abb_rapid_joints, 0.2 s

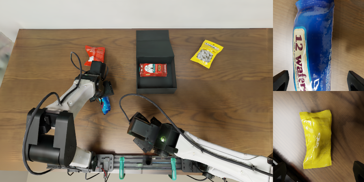R joints 68 81 54 -50 5 19, 123 4 109, 16 17 -97, 74 -67 0, 77. L joints -8 99 57 -38 -4 -26, 322 221 44, 18 5 -98, 34 -94 1, 69. Camera 68 35 794, 34 2 -94, 1 -100 -2
T_ROB_R: MoveAbsJ [68.0,81.4,54.2,-49.8,4.6,19.4], vmax, fine, tool0;
T_ROB_R: g_MoveTo 76.8;
T_ROB_L: MoveAbsJ [-7.7,98.7,56.7,-38.4,-3.5,-26.4], vmax, fine, tool0;
T_ROB_L: g_MoveTo 68.6;

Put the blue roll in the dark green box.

T_ROB_R: MoveAbsJ [68.0,82.1,54.5,-50.0,4.8,19.6], vmax, fine, tool0;
T_ROB_R: g_MoveTo 77.7;
T_ROB_L: MoveAbsJ [-7.4,100.8,54.5,-36.1,-3.6,-26.1], vmax, fine, tool0;
T_ROB_L: g_MoveTo 68.4;
